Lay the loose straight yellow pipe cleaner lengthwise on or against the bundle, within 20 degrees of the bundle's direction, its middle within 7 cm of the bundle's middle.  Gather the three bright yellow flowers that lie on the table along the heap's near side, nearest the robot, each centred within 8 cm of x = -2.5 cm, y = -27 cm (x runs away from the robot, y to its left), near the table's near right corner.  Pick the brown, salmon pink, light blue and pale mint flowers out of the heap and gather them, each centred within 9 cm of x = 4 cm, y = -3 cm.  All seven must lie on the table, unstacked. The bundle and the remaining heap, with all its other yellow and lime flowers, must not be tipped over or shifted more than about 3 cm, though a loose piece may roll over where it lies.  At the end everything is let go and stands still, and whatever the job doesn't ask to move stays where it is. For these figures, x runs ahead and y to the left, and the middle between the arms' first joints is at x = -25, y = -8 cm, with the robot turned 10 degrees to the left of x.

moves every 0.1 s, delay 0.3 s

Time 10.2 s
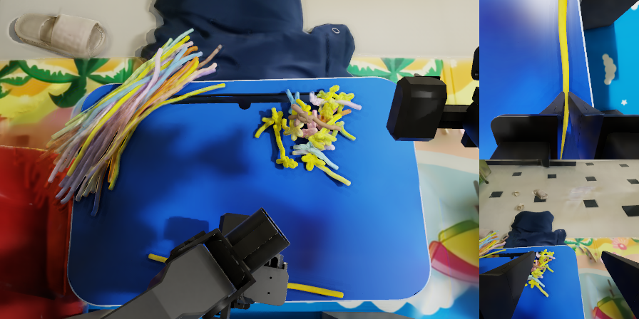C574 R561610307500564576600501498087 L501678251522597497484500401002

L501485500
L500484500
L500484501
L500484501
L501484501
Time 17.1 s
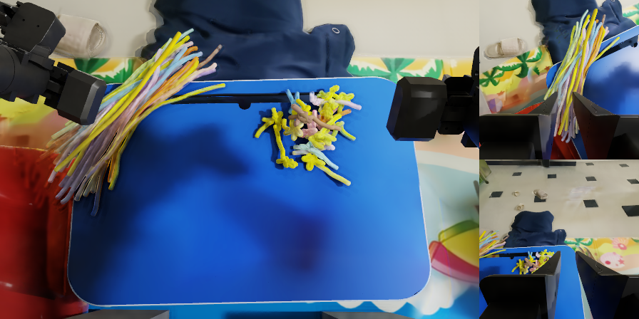C574 R561610307500564576600501498019 L432636318513591539595500467018

hold
hold
hold
hold
R497504502498499501500
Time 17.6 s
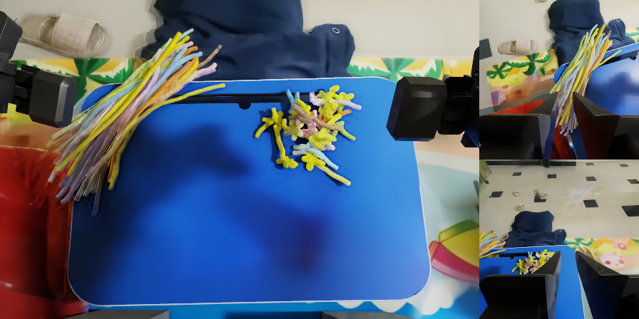C574 R561610307500564576600501498019 L430633316512589543596499473018

R489514507494498502500
R478527512488496502500
R466541515482494503500
R458552514477493502500
R451561511473493501500
R447565504472493499500
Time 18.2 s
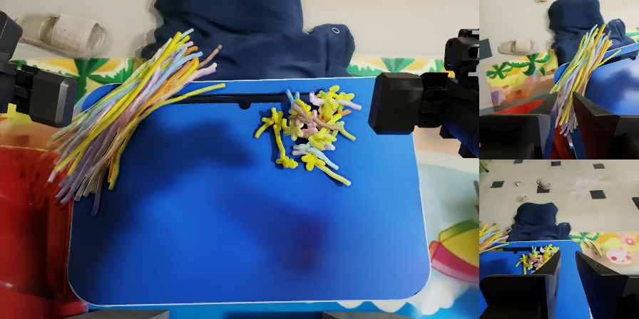C574 R553620311495575566600504503019 L430633316512589543596499473018

R447567496472493497500
R451566489474494495500
R456560484476495494500
R464550482480495493500
R474538484485496494500
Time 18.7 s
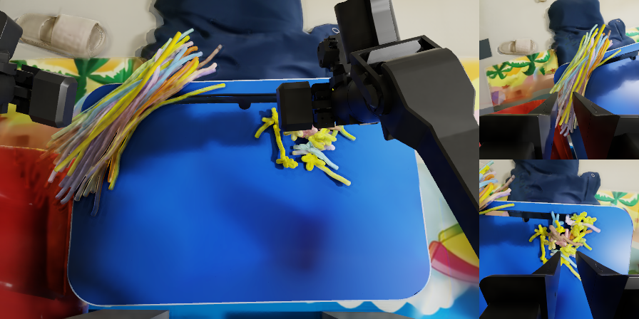C574 R526655310493598519599505513019 L430633316512589543596499473018

R485523490492498496500
R494509496497500499500
hold
hold
hold
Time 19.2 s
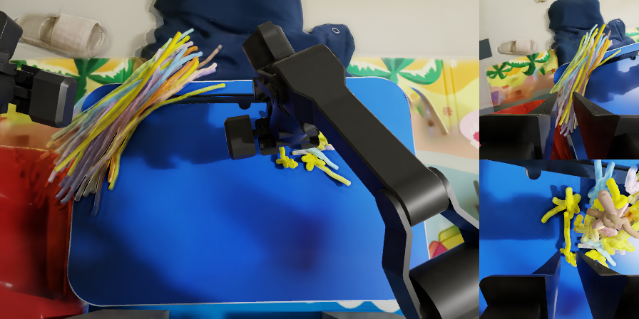C574 R517669304500600500599500517019 L430633316512589543596500473018

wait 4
R500506500
R500512500
R500516498
R501516498
R500512499
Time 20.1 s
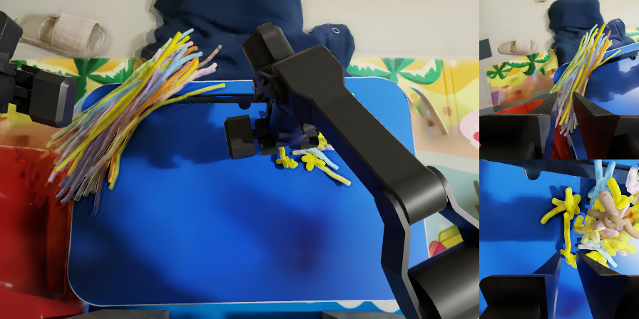C574 R517671305499600501599501517019 L430633316512589543596499473018

R500510500
R500509499
R500507499500500500481
R500503499500500500481
R499501500500499500494
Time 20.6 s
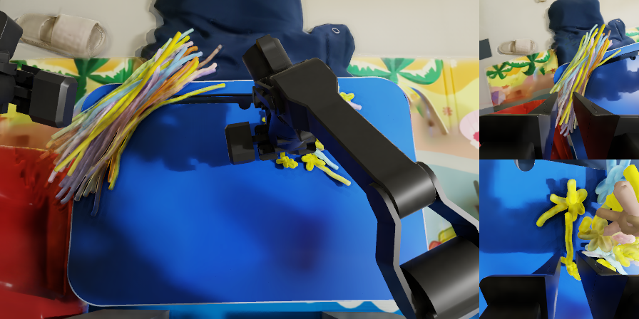C574 R517676305499600501599501517019 L430633316512589543596499473018

hold
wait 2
R500497495
R500495491
R500495491
R500491496
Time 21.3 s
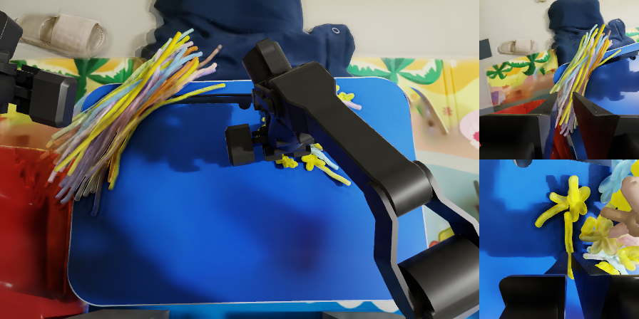C574 R517677303499600501598501517002 L430633316512589543596499473018

R500488499
R500484501
R500484500
R500485500
R500485500
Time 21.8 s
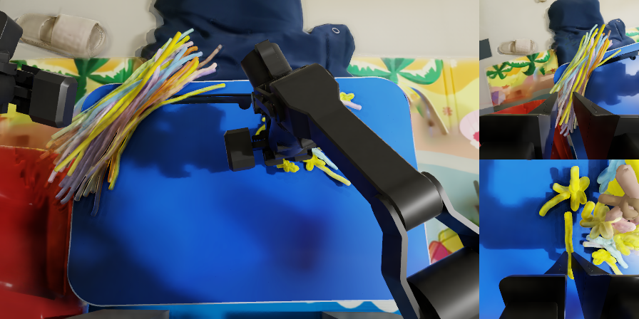C574 R517672302499600501598500517002 L430633316512589543596500473018

R500487500
R500492500
R500497501
hold
hold
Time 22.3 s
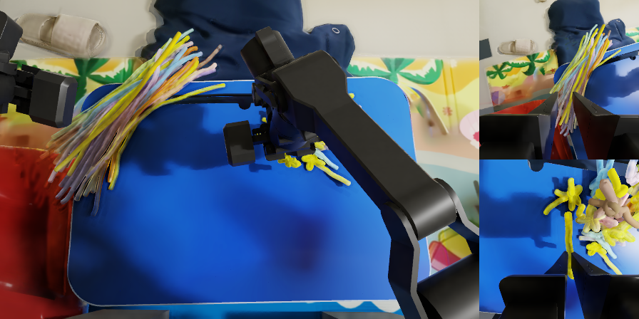C574 R517666302499600501598500517002 L430633316512589543596500473018

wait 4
R504500498
R515498495500499500499
R529498487500497499499
R541498480500495499499
R549500472500493499499
R552503465500492499499
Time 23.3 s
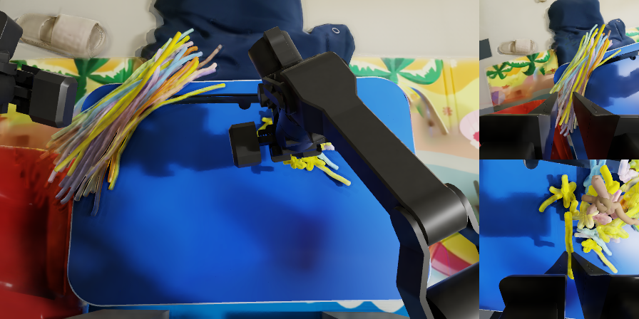C574 R523665300499600501598500519002 L430633316512589543596500473018

R552506458500492500499
R548511454499492500499
R541514452499493500499
R533515455500493499499
R525516460500494499499
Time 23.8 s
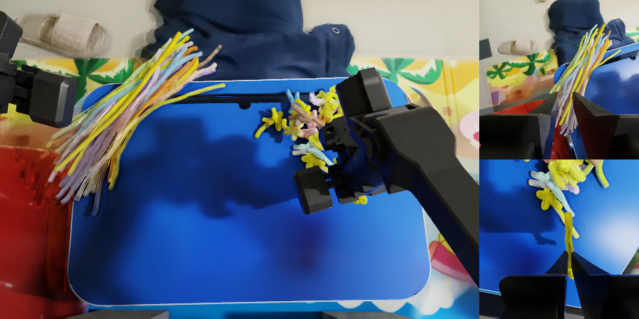C574 R550667279500600501595500532002 L430633316512589543596500473018

R517513469500495500499
R509509480
R503504492
R501501498
hold
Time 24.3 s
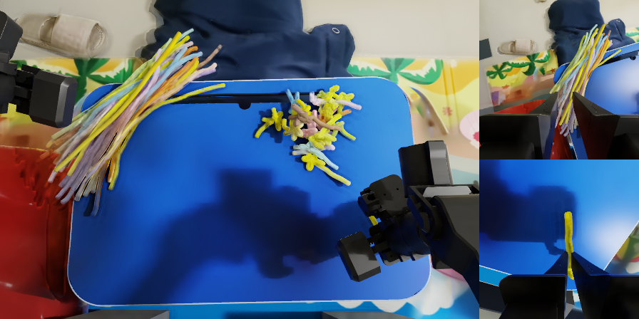C574 R559673264500600500592500540002 L430633316512589543596500473018

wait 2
R499505500
R500509500
R500510499
R500507499
R500504499500500500519
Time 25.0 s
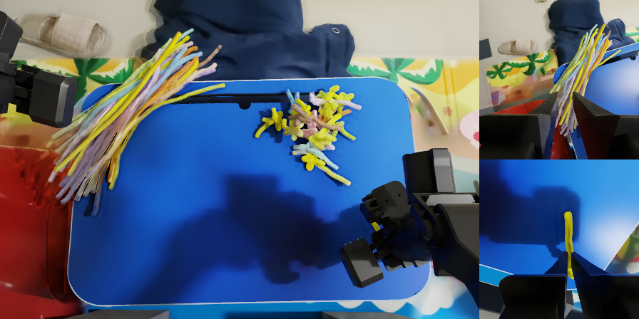C574 R559675264500600501592500540002 L430633316512589543596500473018

R500503499499500500519
R500496499499500500515
R500489500
R500485500
R500485500
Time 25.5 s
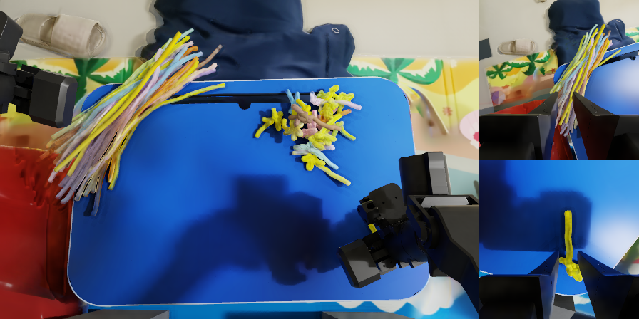C574 R559676264500600501592500540021 L430633316512589543596500473018

R500485500
R500485500
R500485500
R500491500
R500497500
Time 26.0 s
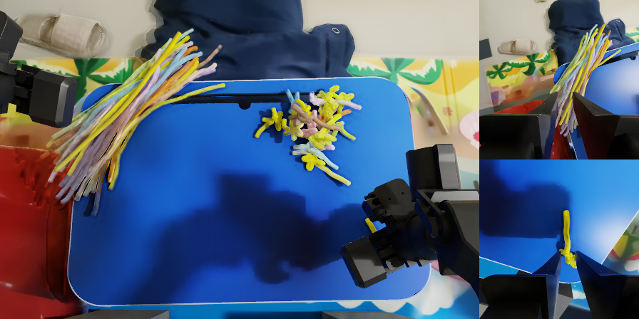C574 R559668264500600500592500540018 L430633316512589543596500473018

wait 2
R500500501
R498498504500503500500
R496496509500506500500
R494494515500508500500
R492492520500510500500
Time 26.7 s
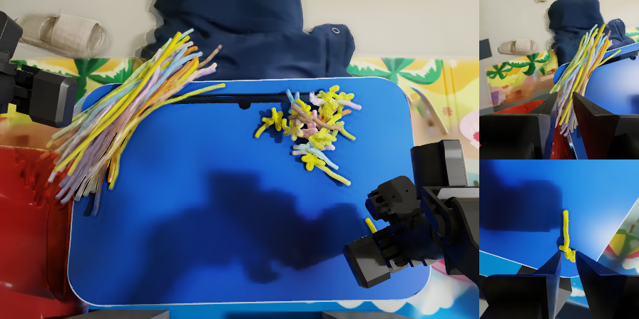C574 R559666264500600500592500539018 L430633316512589543596500473018

R490491524501513500500
R488491527500515500500
R485492530500516500500
R481493532500518500500
R478494534500519501500
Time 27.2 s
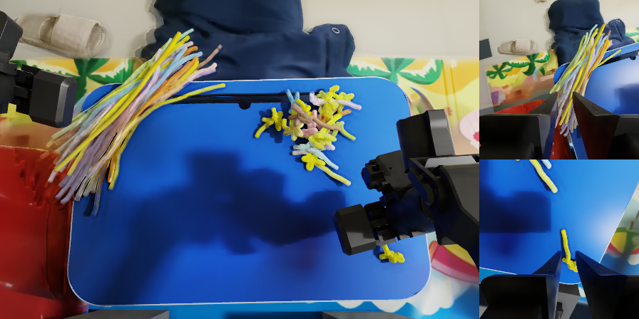C574 R554662276500600501598500518018 L430633316512589543596500473018

R476495535500520501500
R474497535500521501500
R471499534500521500500
R469502532500521500500
R468504531501521500500
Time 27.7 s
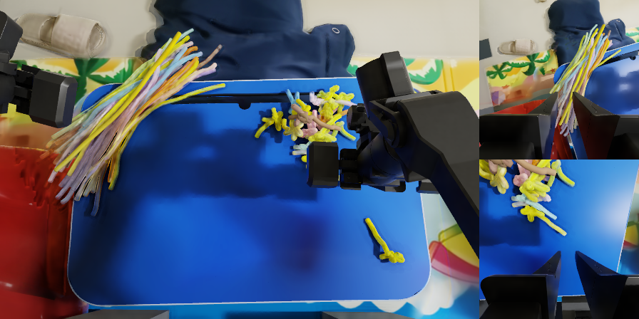C574 R543660291500600501599500488018 L430633316512589543596500473018

R467506528500520501500
R467507526500520501500
R467509522500519501500
R469509520500517500500
R471510516500516500500
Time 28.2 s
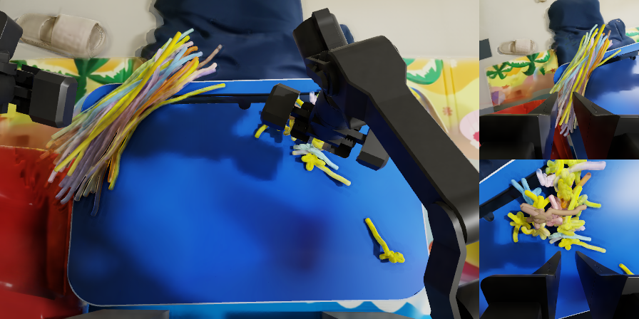C574 R528662306500600501589500454018 L430633316512589543596500473018

R474509513500514500500
R477509510500511501500
R482508508500509500500
R487507505500507500500
R492504503500504500500
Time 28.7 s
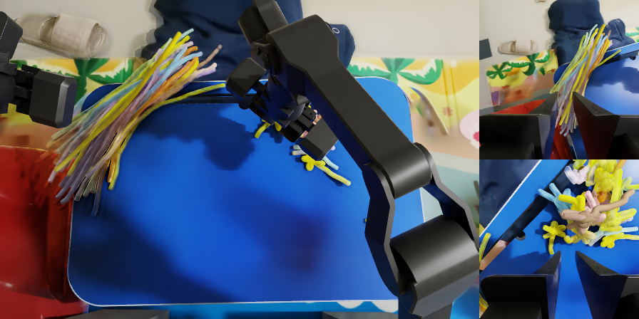C574 R512668314500600501573501432018 L430633316512589543596499473018

R498501502
hold
hold
hold
hold
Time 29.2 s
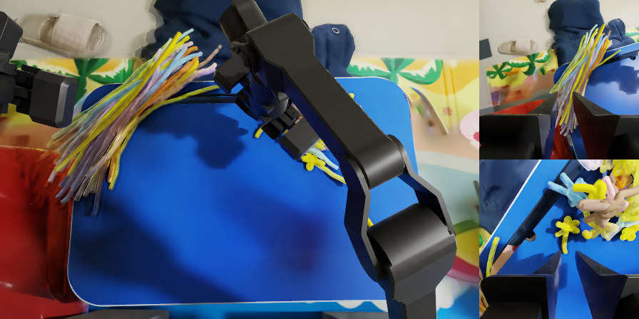C574 R510669315500600501569501428018 L430633316512589543596499473018

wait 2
R499506500
R500512500
R500516500
R501516500
R501514500
R500512500
R500511500
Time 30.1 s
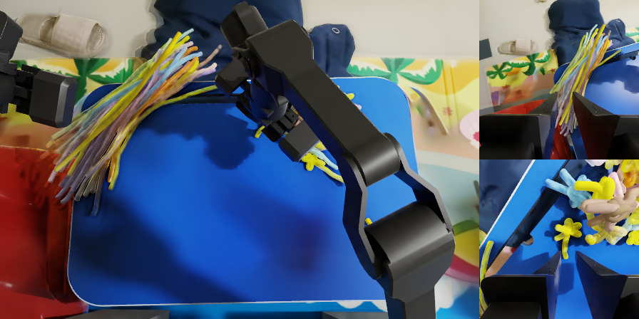C574 R510675315500600501569501428018 L430633316512589543596500473018

R500506500500500500482
R500502500500500500482
R500500500500500500494
hold
hold
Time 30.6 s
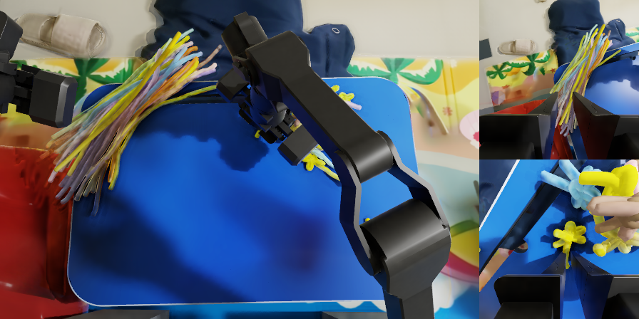C574 R510678315500600501569501428002 L430633316512589543596500473018

hold
R499494501
R497488502
R495485503
R496490502
R499491501
R500488500
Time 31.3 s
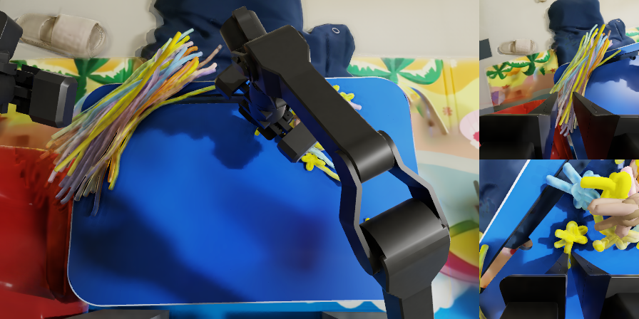C574 R509674316500600501570500428002 L430633316512589543596500473018

R500485500
R500484500
R500484501
R500486500
R500492500
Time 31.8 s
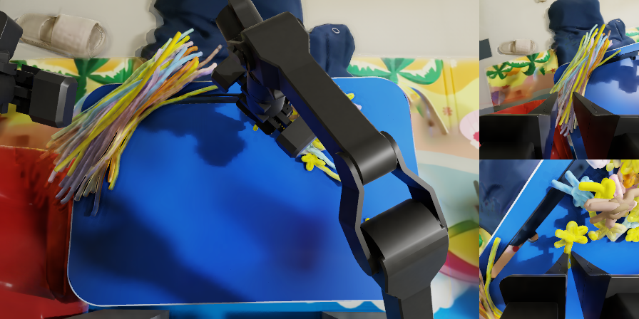C574 R509669316500600500570500428002 L430633316512589543596500473018

R500497500
hold
hold
hold
hold
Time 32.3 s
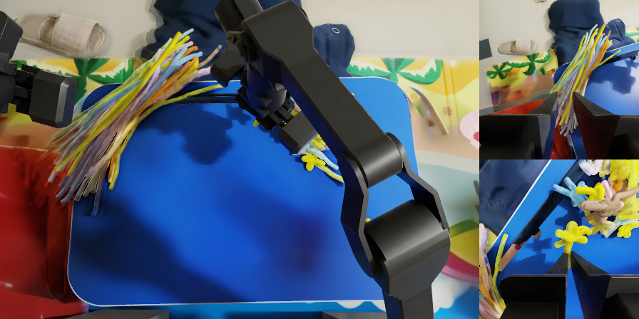C574 R509665316500600501570500428002 L430633316512589543596500473018

hold
R501499500
R504499498500497500499
R507498495500494500499
R511498491500490500499
R514496488500487500499
R516496486500485499499
R519496483500483499499
R521497479500481500499
R523498476500478500499
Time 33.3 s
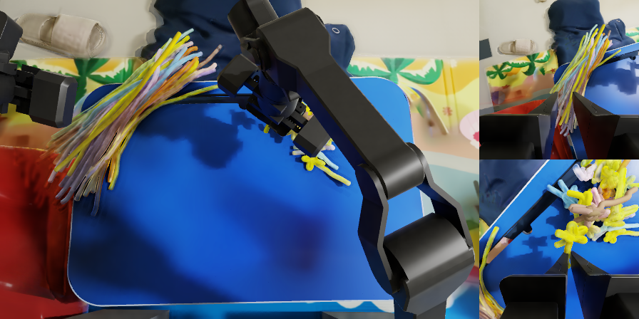C574 R514663312500600501581501441002 L430633316512589543596500473018

R524499474500477499499
R525501471500476499499
R526503468499475499499
R526505466499475499499
R525507465500475499499
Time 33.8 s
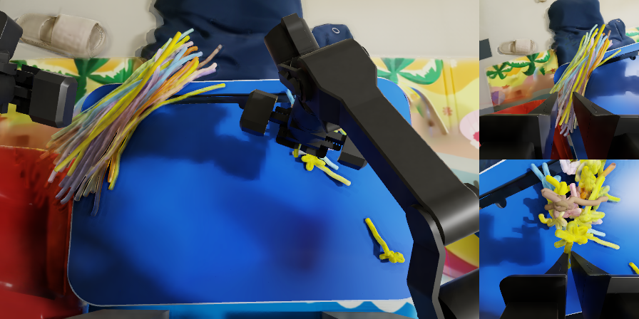C574 R525662300500600501597500474002 L430633316512589543596500473018

R524509465500476500499
R522510464500476500499
R521512465500476499499
R519513466500478499499
R517514467500480500499
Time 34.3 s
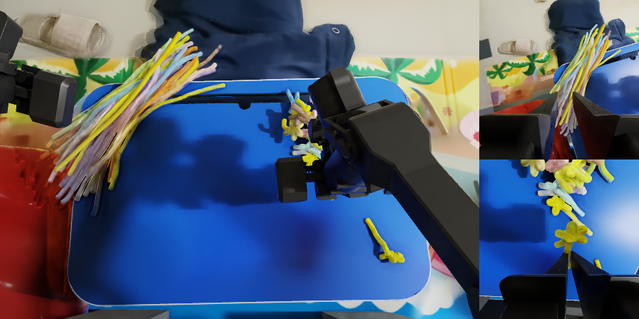C574 R538665282500600500599500517002 L430633316512589543596500473018

R515514470500481500499
R513514473499483500499
R510512477499485500499
R508510482500488500499
R506508487500492500499
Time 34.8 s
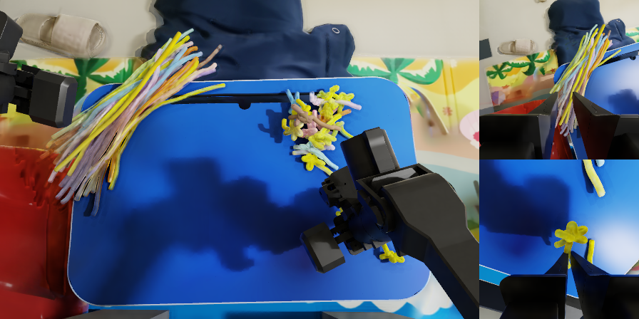C574 R546671267500600500587500550002 L430633316512589543596500473018

R504505491500496500499
R501502496
hold
hold
hold
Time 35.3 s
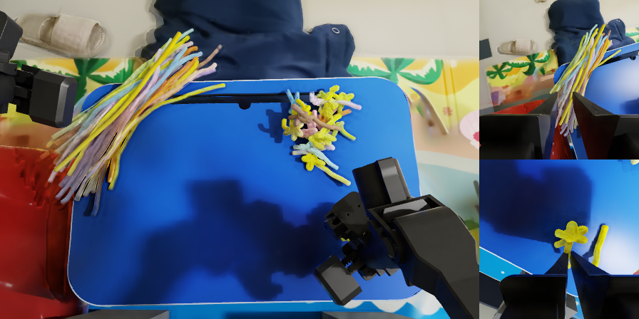C574 R549674261499600500580500560002 L430633316512589543596500473018

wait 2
R500505500
R500509500
R501509499
R501507499
R501505500500500499519
R500503500500500500519
